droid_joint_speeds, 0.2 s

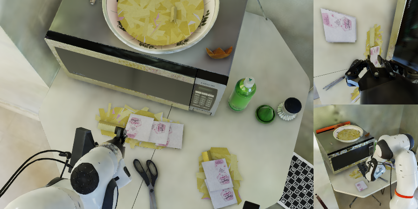R joints 1 24 -5 -143 -18 197 98, 576 11 101, 49 5 -87, 87 12 49, 36. Camera 372 -212 1218, 31 14 -94, 38 -92 -2

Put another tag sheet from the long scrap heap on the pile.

[0.00, 0.36, -0.04, 0.28, -0.07, 0.09, -0.14, 0.60]
